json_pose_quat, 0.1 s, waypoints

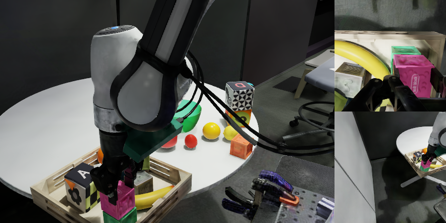R 450 107 113, 0 2 -100, 11 99 2, 48. Camera 102 525 570, 44 -78 -44, -87 -49 0
{"arm": {"position": [0.450, 0.107, 0.113], "rotation": [0.000, 0.054, 0.998, 0.011], "gripper": 0.048}}

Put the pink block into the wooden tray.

{"arm": {"position": [0.448, 0.104, 0.115], "rotation": [-0.001, 0.056, 0.998, 0.002], "gripper": 0.008}}
